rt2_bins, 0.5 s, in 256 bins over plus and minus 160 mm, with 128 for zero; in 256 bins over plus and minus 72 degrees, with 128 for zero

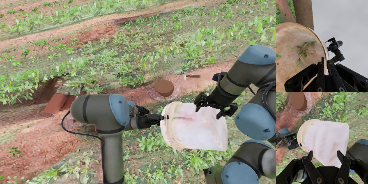R 246 -265 326, -6 22 -97, -47 -87 -17, 87. L 301 -105 233, -19 -86 48, 5 48 88, 12. Camera -6 8 909, 60 2 -80, -12 -99 -12

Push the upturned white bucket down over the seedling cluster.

0 128 128 129 128 128 128 1 128 128 128 127 128 128 75
